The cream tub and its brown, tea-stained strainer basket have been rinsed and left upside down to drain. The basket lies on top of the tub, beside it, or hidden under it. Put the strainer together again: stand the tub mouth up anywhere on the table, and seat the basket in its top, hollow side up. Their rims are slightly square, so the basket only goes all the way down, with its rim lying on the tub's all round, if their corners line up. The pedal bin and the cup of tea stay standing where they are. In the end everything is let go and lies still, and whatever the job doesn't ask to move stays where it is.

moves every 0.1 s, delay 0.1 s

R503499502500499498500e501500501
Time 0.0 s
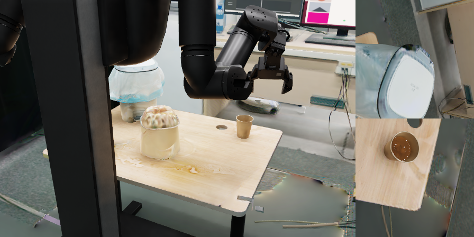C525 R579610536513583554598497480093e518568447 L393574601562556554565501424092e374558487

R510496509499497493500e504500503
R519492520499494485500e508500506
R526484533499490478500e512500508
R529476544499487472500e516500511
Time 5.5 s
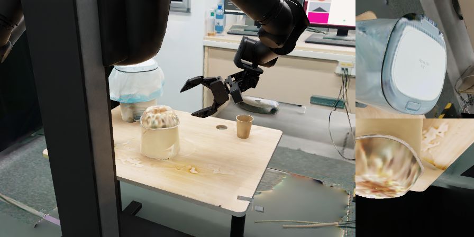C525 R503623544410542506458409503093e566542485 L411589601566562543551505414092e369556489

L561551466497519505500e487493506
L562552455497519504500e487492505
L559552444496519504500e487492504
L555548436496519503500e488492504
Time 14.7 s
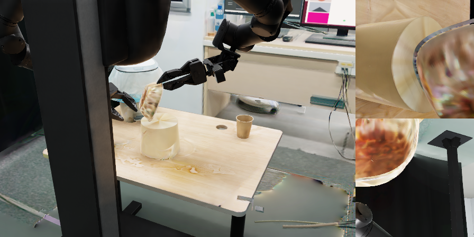C525 R483604545405530486470405500008e562537499 L457644558573558464456500410092e367558526

R511499508493505497493
R510499508493505498493
R510498508492506498493
R513499509491507497493e502490508
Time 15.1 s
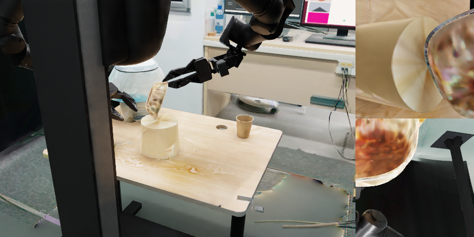C525 R487603548406532490467407513008e562536501 L457644558573558464456500410092e367558526

R510499507493505498493e503488508
R512502506493504497493
R513503506491506497493
R513501508490507497493
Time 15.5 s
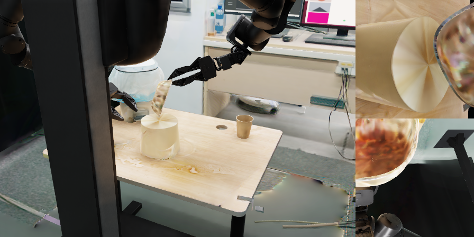C525 R492602551406534494466410527008e563533503 L457644558573558464456500410092e367558526

R509501505494505498493
R508500506493505499493e501490507
R511501506491506498493e500489510
R516505507489507496493
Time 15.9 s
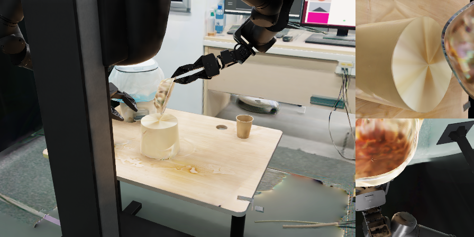C525 R495602553406535498467414539008e562532505 L457644558573558464456500410092e367558526

R515504506489508497493
R514503506489508497493
R514503505489507497493e498493508
R514504505489507498493e497493509
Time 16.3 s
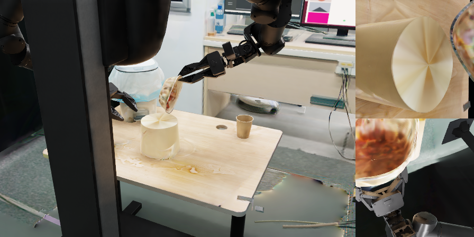C525 R501602556407538503470422556008e562530507 L457644558573558464456500410092e367558526

R515506505488507497493
R514507503489507497493
R514507503489507497493e503495501
R515507503488508497493
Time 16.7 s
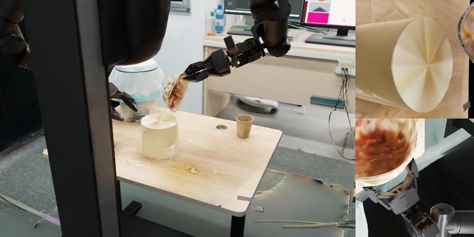C525 R505602560408539508477432570008e560528510 L457644558573558464456500410092e367558526

R514508501489507497493e506492499
R513509499488507497493
R513507501487508498493
R512506500490506498493
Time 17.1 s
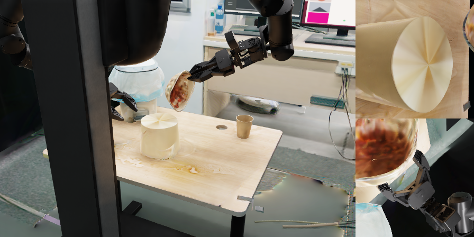C525 R510603563410543512485445582008e562526510 L457644558573558464456500410092e367558526

R512507499489507498493
R512506503487510499493e515489489
R510505501490507499493e513493489
R507501503491508501493
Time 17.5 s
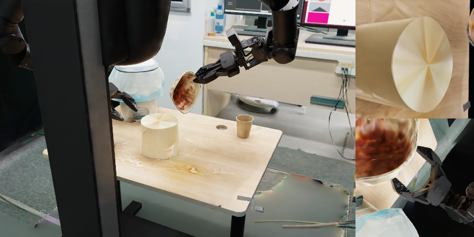C525 R515606563413547515493459591008e566522508 L457644558573558464456500410092e367558526

R509503507489511501493
R509504502491507500493
R508505500490507500493
R510506504487511500493
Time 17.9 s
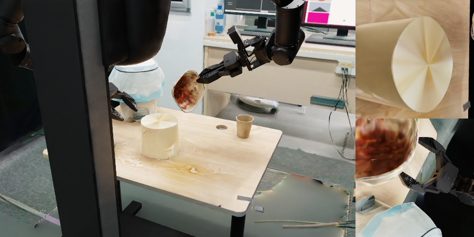C525 R518607565415549519505472596008e569519505 L457644558573558464456500410092e367558526

R512507503486513500493
R511508502486513501493
R510509501486513501493
R509509501486513501493
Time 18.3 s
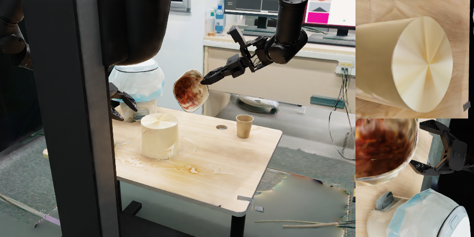C525 R523610568418552525523491597008e572514503 L457644558573558464456500410092e367558526

R508509501486513502493
R508510501486513502493
R508511500486513502493
R508511500486513503493
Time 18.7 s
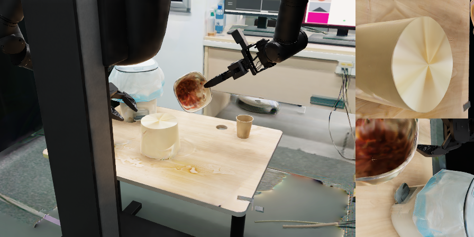C525 R527614569423556530542511590008e574511502 L457644558573558464456500410092e367558526

R507512499486513503493
R506513499487514502493
R505512499487514503493e504500493
R506513499487514503493e504502493
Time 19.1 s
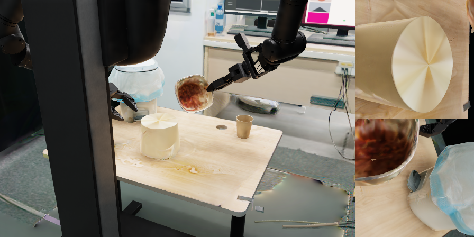C525 R530619569427559533558529576008e575510501 L457644558573558464456500410092e367558526

R504513499488514504493
R502514498488514503493
R502510497492508502493
R501509498493508502493
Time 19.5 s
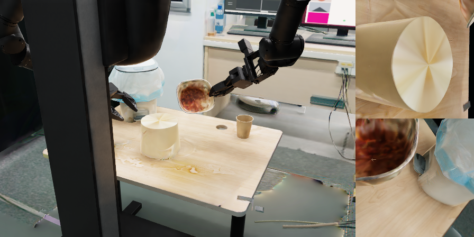C525 R532624569431562537570543558008e575510500 L457644558573558464456500410092e367558526

R503513498491512503493
R501512496492508502493
R501512496492508502493
R502513498491511503493
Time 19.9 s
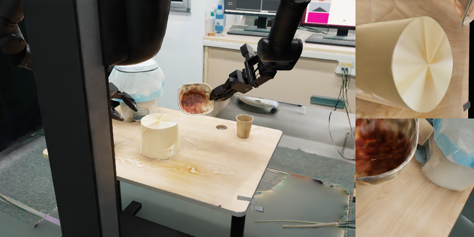C525 R533628568434564539575551543008e575511499 L457644558573558464456500410092e367558526

R500512497493509503493
R500513496493509503493
R501514497491511503493
R501513496492509502493
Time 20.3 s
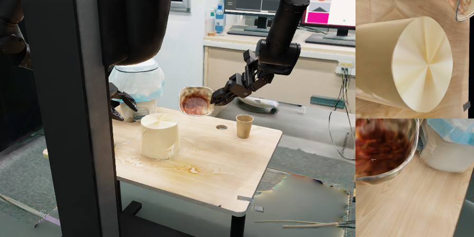C525 R534632568437566542577558525008e575513499 L457644558573558464456500410092e367558526

R500513496493509502493
R500515496492510503493
R499514495492509503493
R499513496493509503493e499510495
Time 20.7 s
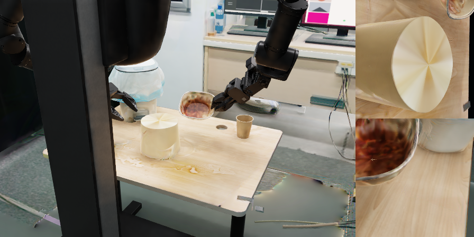C525 R534637566441568543577563507008e574516499 L457644558573558464456500410092e367558526

R499514496492511503493e499512494
R500514495493510503493
R499514496493510503493
R500516495493511504493
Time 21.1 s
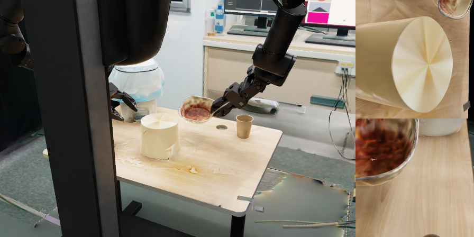C525 R534642566444570545574566490008e574519497 L457644558573558464456500410092e367558526

R498515494493510504493
R498516494493509503493
R497515495493510503493
R497516495493510504493
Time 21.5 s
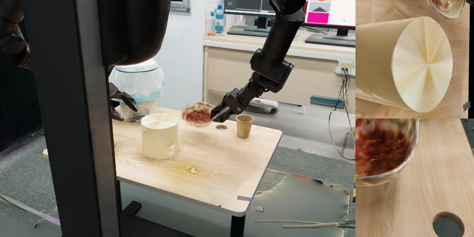C525 R534647564448571546568568473008e573523497 L457644558573558464456500410092e367558526

R497515494493509504493
R498514495494508503493
R497513495495508502493
R497512495495507502493
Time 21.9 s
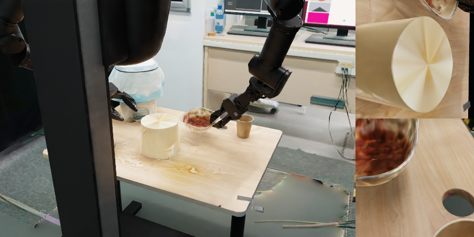C525 R534653563451573547560568458008e571527496 L457644558573558464456500410092e367558526

R498507496497504502493
R498507497497503502493
R498508497497504502493
R497509496497505502493
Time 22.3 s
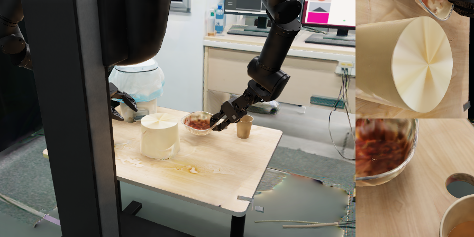C525 R534656562452574547555567451008e570529496 L457644558573558464456500410092e367558526

R498508496497504501493
R498507497497504501493
R498506498498504501493
R498506497498503501493
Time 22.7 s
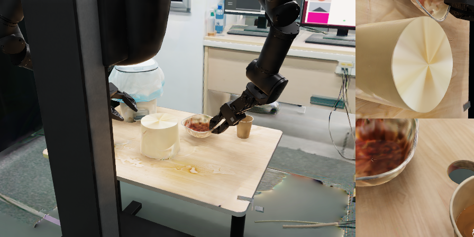C525 R534658561454575548550566445008e569531495 L457644558573558464456500410092e367558526

R498506497498502501493
R498505498
R498506498
R498506498
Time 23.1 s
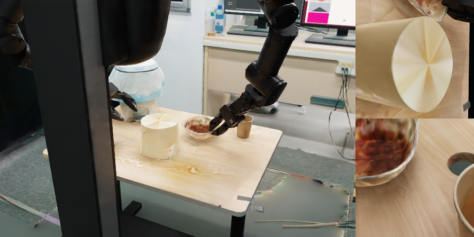C525 R534660561455575548548566442008e568532495 L457644558573558464456500410092e367558526

R498505499
R498505499
R498506499e496507497
R498504498e498506496
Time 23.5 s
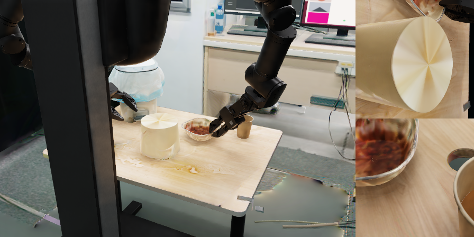C525 R533662561454575548548566442008e567534496 L457644558573558464456500410092e367558526

R498502498499500500514
R500501498499500500511
R498501498500500500509
R499501498
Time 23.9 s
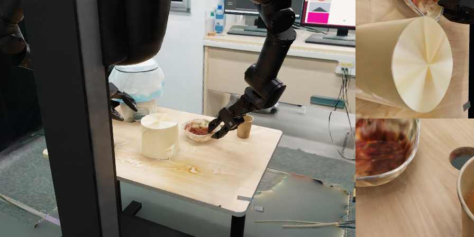C525 R533662561454575548548566442016e567535495 L457644558573558464456500410092e367558526

R499501498
R500501498
hold
R501500498500500500512
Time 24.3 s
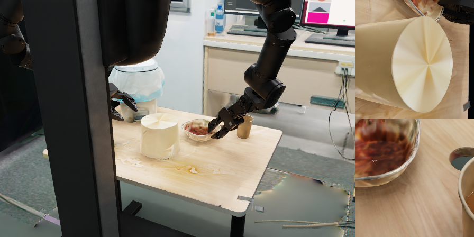C525 R533662561455575548548566442017e567535495 L457644558573558464456500410092e367558526

R502498498500500500512
R501498498500500501509
hold
hold
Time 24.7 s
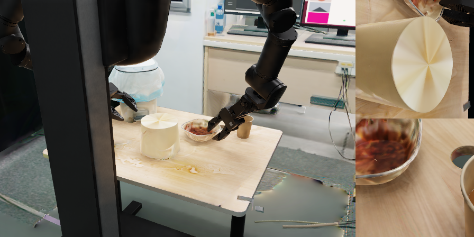C525 R533662560454575548548566442029e567534494 L457644558573558464456500410092e367558526

hold
hold
R502495498500499499528
R505490495500499499528
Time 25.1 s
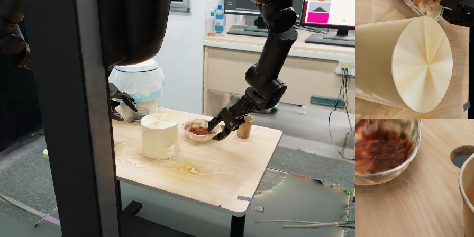C525 R533662560454575547548566442032e568534494 L457644558573558464456500410092e367558526

R508488494501499499522
R508488493501499500508
R507488493
R506490495
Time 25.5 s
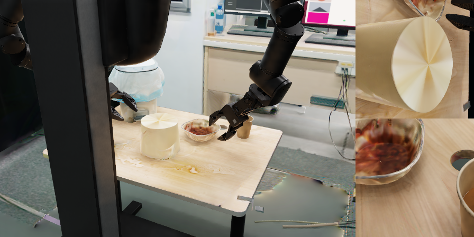C525 R536657557454575547549566443057e572530491 L457644558573558464456500410092e367558526

R499492493505494497505
R494493490510488494505
R494496492507491497500
R494497493507491497505
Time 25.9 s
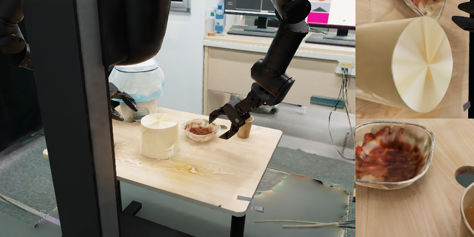C525 R535654554452573549557568454060e574527488 L457644558573558464456500410092e367558526

R493496494510488494500
R489495490511486494505
R489495490511486495500
R490496491512486494505e502503490
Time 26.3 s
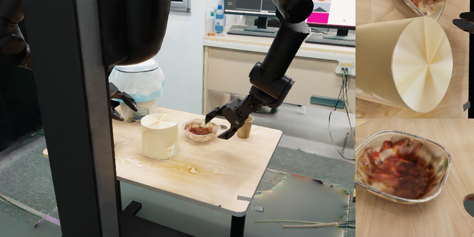C525 R532653551449570550569568475065e575527487 L457644558573558464456500410092e367558526

R490497490512486494500e502504489
R490497489511486495505
R490496490511486494500
R490497489511486494505
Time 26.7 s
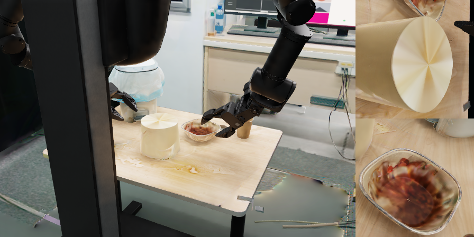C525 R528651548444565551577564503070e575528484 L457644558573558464456500410092e367558526

R489498488511486494500
R490498488511486494505
R490498489511486494500
R490498490511486494505
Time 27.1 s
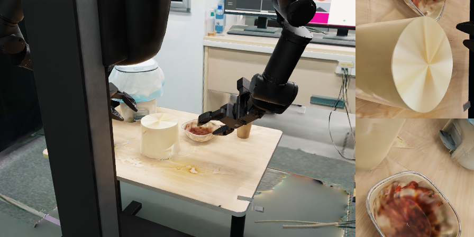C525 R524649544439562550579554529075e575529483 L457644558573558464456500410092e367558526

R490498490511486494500
R491498490511486494505
R491498490511486494500
R495499494507491496500
